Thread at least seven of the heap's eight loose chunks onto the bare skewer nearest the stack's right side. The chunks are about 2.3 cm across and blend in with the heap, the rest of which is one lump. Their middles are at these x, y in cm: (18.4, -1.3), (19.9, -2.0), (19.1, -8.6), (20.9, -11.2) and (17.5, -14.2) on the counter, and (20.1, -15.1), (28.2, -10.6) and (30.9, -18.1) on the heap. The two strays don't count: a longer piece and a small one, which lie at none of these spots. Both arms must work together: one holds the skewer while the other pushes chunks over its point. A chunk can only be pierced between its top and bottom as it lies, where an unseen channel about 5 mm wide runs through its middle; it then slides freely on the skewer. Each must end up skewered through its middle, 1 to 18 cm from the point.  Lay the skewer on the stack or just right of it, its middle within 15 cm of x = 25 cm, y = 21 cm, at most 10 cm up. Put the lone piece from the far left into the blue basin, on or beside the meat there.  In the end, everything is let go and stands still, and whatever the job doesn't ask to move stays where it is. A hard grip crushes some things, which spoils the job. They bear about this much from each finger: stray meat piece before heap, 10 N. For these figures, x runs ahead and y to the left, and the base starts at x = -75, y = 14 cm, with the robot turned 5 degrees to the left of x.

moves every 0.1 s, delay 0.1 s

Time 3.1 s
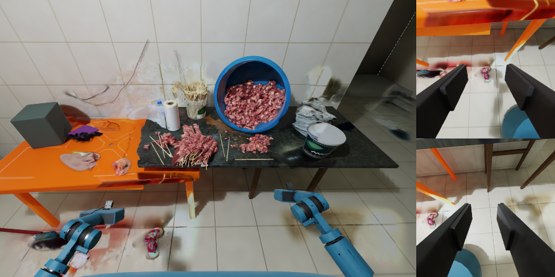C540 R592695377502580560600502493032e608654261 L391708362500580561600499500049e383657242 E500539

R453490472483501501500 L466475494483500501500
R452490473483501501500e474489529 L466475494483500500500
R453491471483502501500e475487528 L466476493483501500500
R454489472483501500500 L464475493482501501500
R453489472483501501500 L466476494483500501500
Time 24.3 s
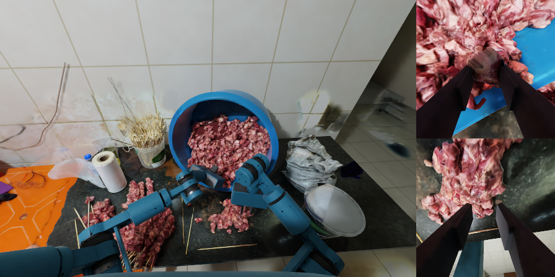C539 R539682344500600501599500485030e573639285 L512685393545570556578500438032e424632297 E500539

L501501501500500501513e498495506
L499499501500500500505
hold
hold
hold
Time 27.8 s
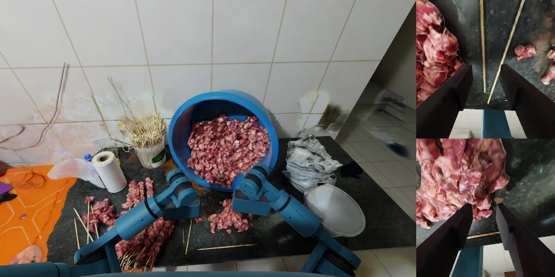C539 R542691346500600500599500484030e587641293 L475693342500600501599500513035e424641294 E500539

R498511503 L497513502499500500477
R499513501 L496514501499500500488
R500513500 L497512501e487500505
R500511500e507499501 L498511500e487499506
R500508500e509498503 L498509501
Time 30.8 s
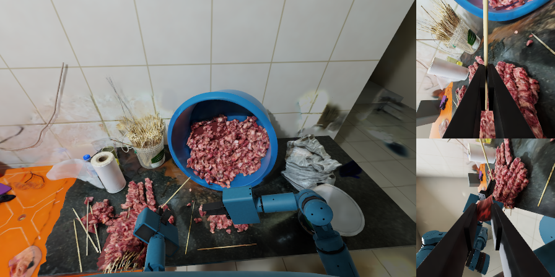C539 R496639328406534509534594497016e589656263 L453664341481545587568571479002e409661243 E500539

R490502501e513498508 L481481494523519518498
R496504500 L480483495521517517498e427490488
L483484496518515515498e437486491
L487490496512510511498
Re511499505 L491494498508507507498
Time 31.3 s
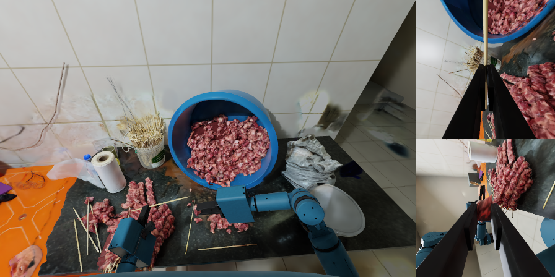C539 R492639328406534509534594498016e591655266 L444654339503505600538592494002e375658234 E500539

Re511499505 L496496499504504503498e488495493
L498499500e500499489
hold
hold
hold
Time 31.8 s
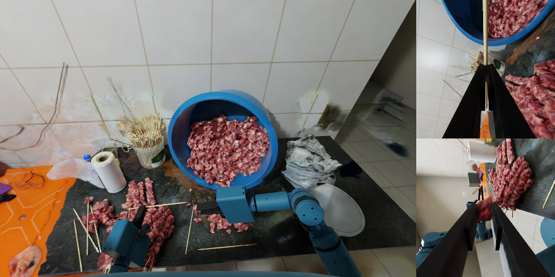C539 R492639328406534509534594498016e593655267 L442653339508500600534594497002e368656233 E500539

hold
hold
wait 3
R495495505
R490491511
R486492511
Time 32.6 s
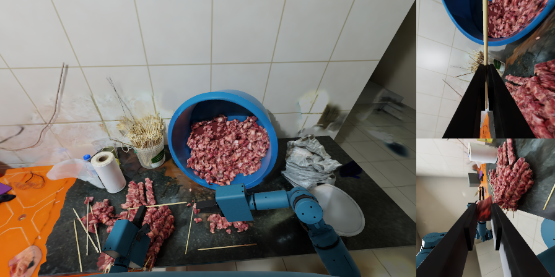C539 R491638330406534509534594498016e593654268 L442653339508500600534594497002e368656233 E500539

R484495509499499500490e499492519
R483499506e502493516
R485505503
R479508501
R473509502
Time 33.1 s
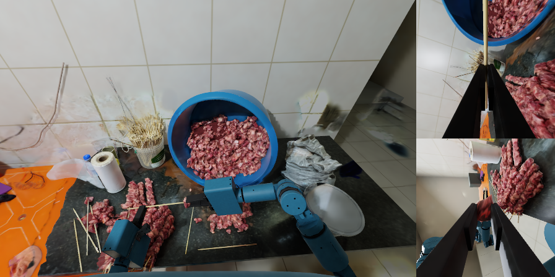C539 R482637334406534508534594497016e591651275 L442653339508500600534594497002e368656233 E500539

R478507501e497496507
R483506500e503496509
R492505500
R498501500
hold
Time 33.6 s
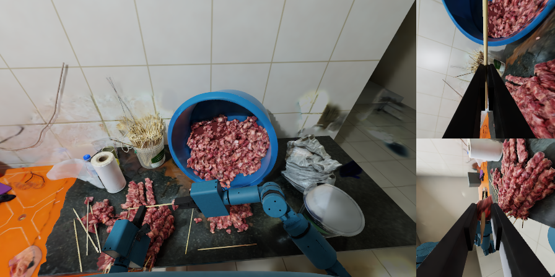C539 R474641334406534507534594498016e588650277 L442653339508500600534594497002e368656233 E500539

hold
R500500500500500500516
R500500500500500500516
R500500500500500500509
hold
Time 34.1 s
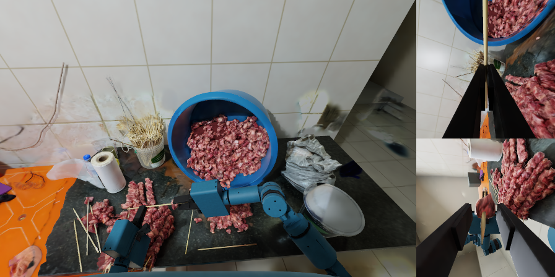C539 R474641334406534507534594497031e588650277 L442653339508500600534594497002e368656233 E500539

hold
hold
R508496499
R516494498
R531489498
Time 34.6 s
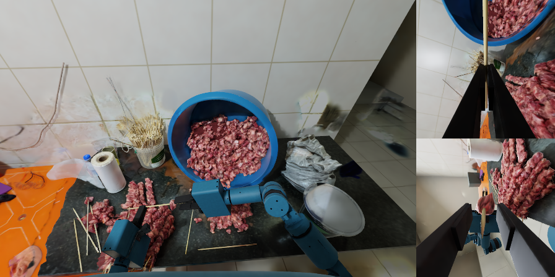C539 R475641334406534507534594497031e588650277 L442653339508500600534594497002e368656233 E500539

R541486498e535499503
R547503502495507490500e532498503
R547521505490513481500
R542527505489515478500
R539532507488517477500
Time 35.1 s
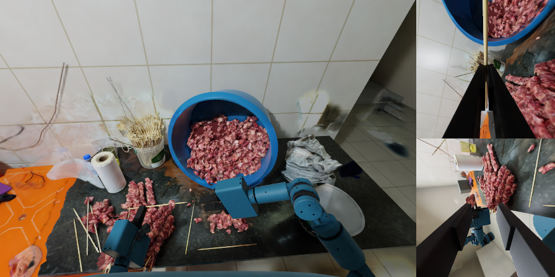C539 R498643334416552514549585481031e601649279 L442653339508500600534594497002e368656233 E500539

R536532507488516477500
R536533507487516476500
R536533507487517476500
R536532507487517476500e482490517
R535531506487516477500e482489516
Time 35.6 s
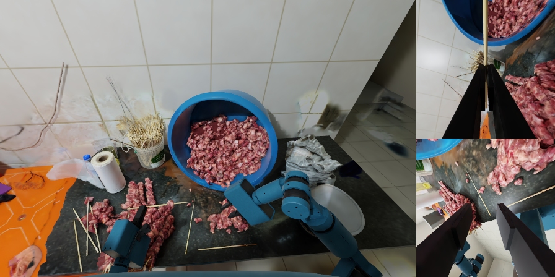C539 R519662338454587518568547444031e598645288 L442653339508500600534594497002e368656233 E500539

R535532506486516477500
R534534506487516478500
R533535505488515478500
R520536503492509486500
R507536502497504495500
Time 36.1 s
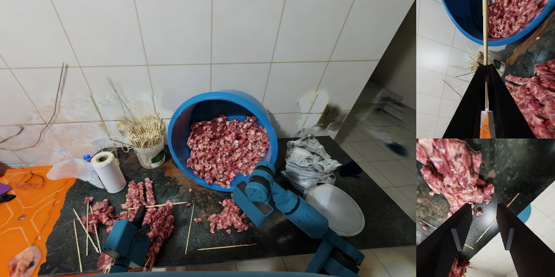C539 R537681341496600502558504419031e590640295 L442653339508500600534594497002e368656233 E500539

R504530500
R502521499
R501510499
R501502499e504499502
Re504498503
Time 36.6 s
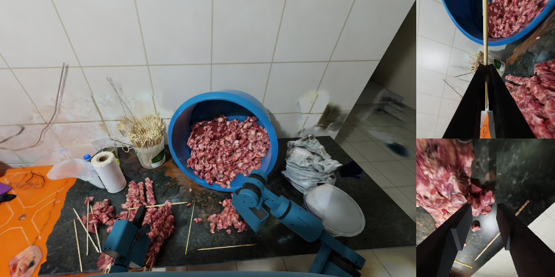C539 R538692341499600500556500417031e591641293 L442653339508500600534594497002e368656233 E500539

hold
hold
hold
hold
hold
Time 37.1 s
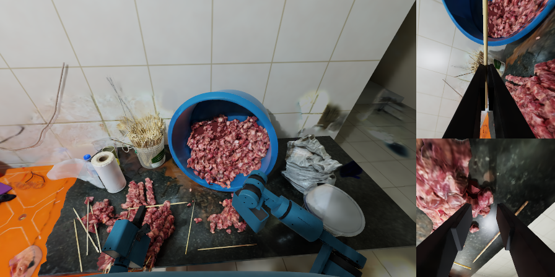C539 R538693341500600500556500417031e591641293 L442653339508500600534594497002e368656233 E500539

hold
hold
hold
hold
hold
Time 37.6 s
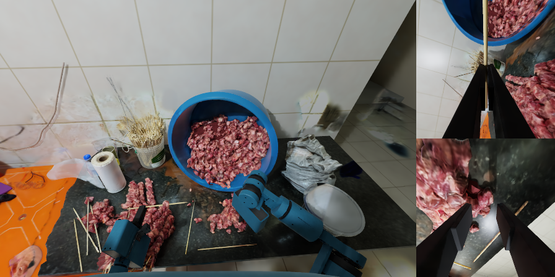C539 R538693341500600500556500417031e591641293 L442653339508500600534594497002e368656233 E500539

R500506501
R500512501
R500515500
R500515499
R500512499
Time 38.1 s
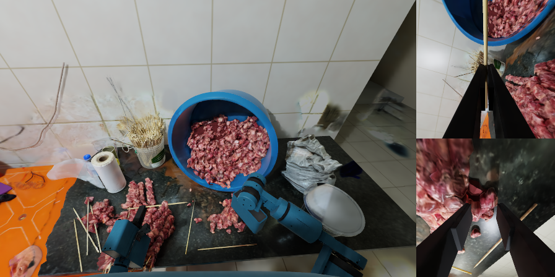C539 R538697342499600501556501417031e592641293 L442653339508500600534594497002e368656233 E500539

R501509500
R501504500500499500475
R500501499500499500475
R500500500500500500487
R500500500500500500495
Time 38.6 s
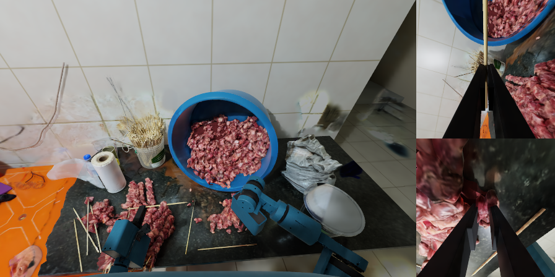C539 R538700342499600500557501418013e592642292 L442653339508500600534594497002e368656233 E500539

R500500500500500500495
R500500500500500500495
R500491500
R500482500
R494467498502497504490
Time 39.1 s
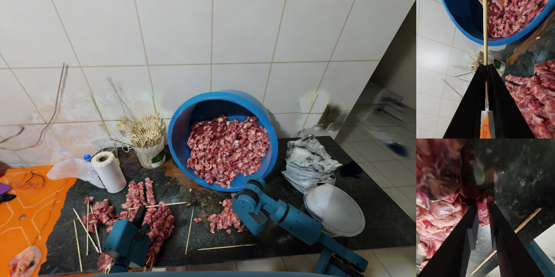C539 R538698341500600500557500418013e593642292 L442653339508500600534594497002e368656233 E500539

R489456497505494508490e509496506
R479456493510489516490e519504494
R472462489514484522490
R471465485514483524490
R471465485514483525490
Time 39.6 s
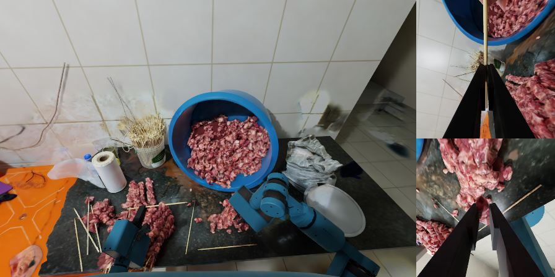C539 R527676338471595514568530433012e600644288 L442653339508500600534594497002e368656233 E500539

R472465486513483524490
R471464486513483524490e514514469
R472466485514484523490e510514468
R470465484513484524490
R471466484513483524490
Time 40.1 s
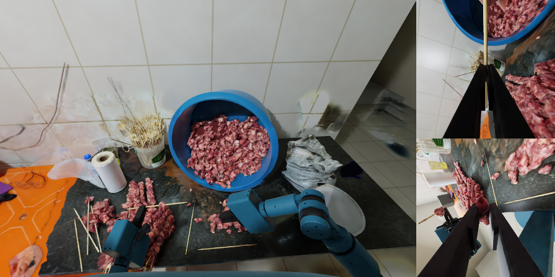C539 R510656329427565518559575470012e609651274 L442653339508500600534594497002e368656233 E500539

R473466486514484523490
R474472495509488518490
R474478504505492512490
R479487507503497505490e481500508
R486497506e482501504
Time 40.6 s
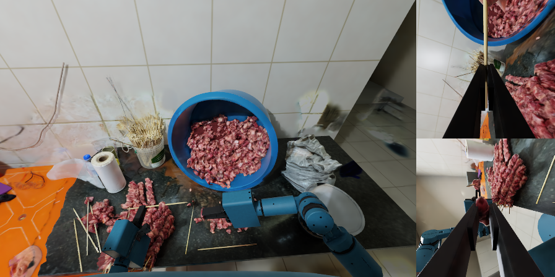C539 R496641326407535508535594498012e610652270 L442653339508500600534594497002e368656233 E500539

R488499503
R490502501
R494502501
hold
hold
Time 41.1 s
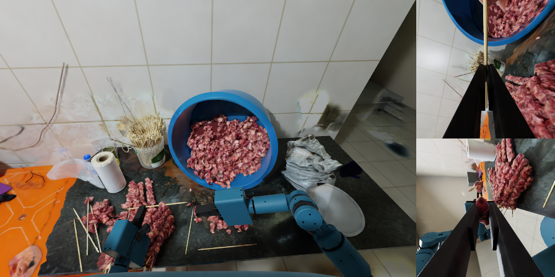C539 R491641327407535508535594497012e605653272 L442653339508500600534594497002e368656233 E500539

hold
R497495506501501500490
R494489512
R490488514501501501490
R488490514501502501490
R486497508
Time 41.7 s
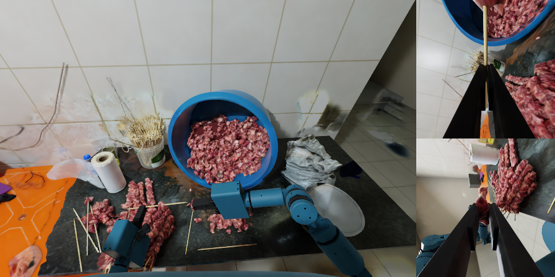C539 R488637332407534510534594498012e601651275 L442653339508500600534594497002e368656233 E500539

R484503503
R478507502
R473509502
R476507501
R482506500
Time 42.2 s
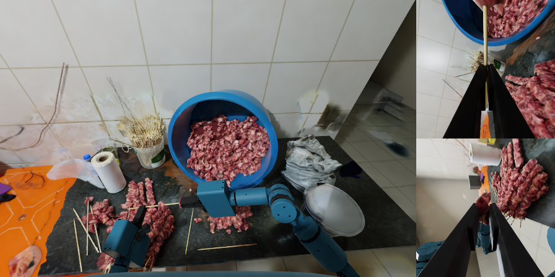C539 R478640334407534511534594498012e594651277 L442653339508500600534594497002e368656233 E500539

R491503500
R497500500e503498504
Re505498504
hold
hold
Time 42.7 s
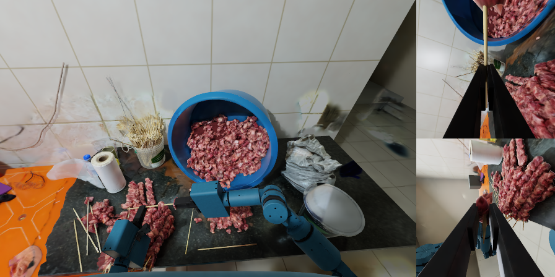C539 R474641334406534511534594498012e592650278 L442653339508500600534594497002e368656233 E500539

hold
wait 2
R500500500500500500520
R500500500500500500520
R500500500500500500512
hold
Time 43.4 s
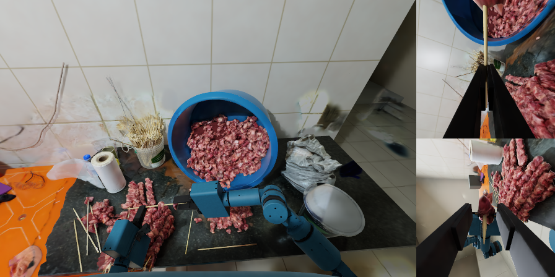C539 R474641334406534511534594498031e592650278 L442653339508500600534594497002e368656233 E500539

hold
hold
R509497499
R517494498
R531489499
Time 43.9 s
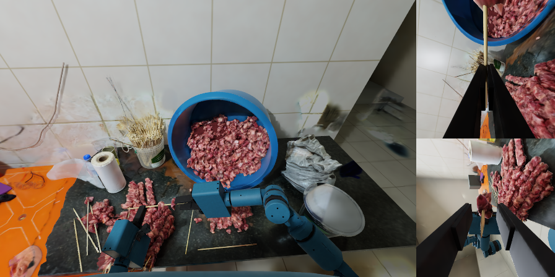C539 R476640334407534511534594498031e594650279 L442653339508500600534594497002e368656233 E500539

R543485498500500499500
R547503511497503487500
R546520524494505476500
R540526532494506472500
R538531535494506469500
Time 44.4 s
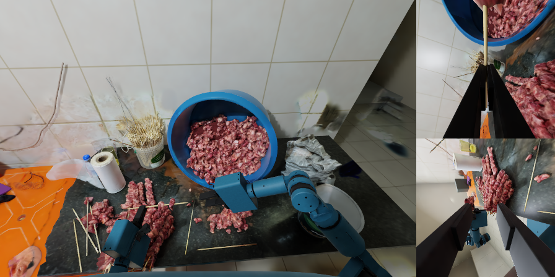C539 R496641337415551512550586491031e605646286 L442653339508500600534594497002e368656233 E500539

R536532535493506469500
R536531535493506469500
R536531534493506469500
R534530533493506470500
R533531531493506471500e462468524
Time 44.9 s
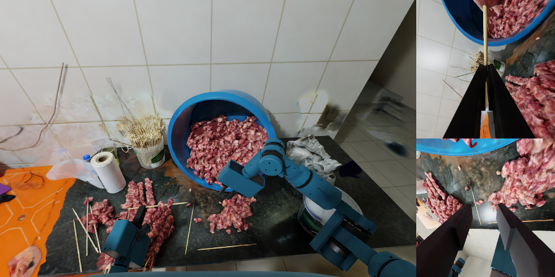C539 R519662357466594508589535472031e599625310 L442653339508500600534594497002e368656233 E500539

R532532530493505471500e455469518
R518535518495503482500
R507536509498502492500
R503530501
R500520499
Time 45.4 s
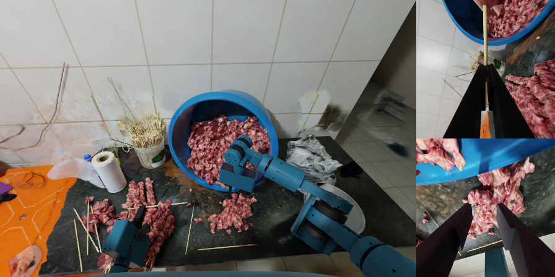C539 R530681368500600500593500463031e584615316 L442653339508500600534594497002e368656233 E500539

R500511499
R501503499
hold
hold
hold
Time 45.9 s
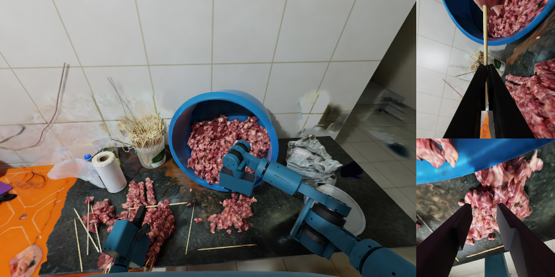C539 R530685368500600500593500463031e583617315 L442653339508500600534594497002e368656233 E500539

hold
hold
hold
hold
hold
